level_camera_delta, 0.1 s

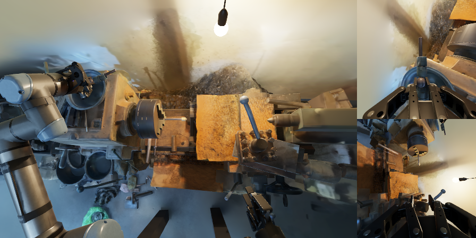R 152 652 -112, -23 61 75, 7 -76 64, 43. L -464 631 326, 3 88 48, 34 44 -83, 25. Camera 1050, -13 97 23, 99 13 0

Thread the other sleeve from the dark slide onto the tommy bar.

R500500500500500500501 L449498506503497502476
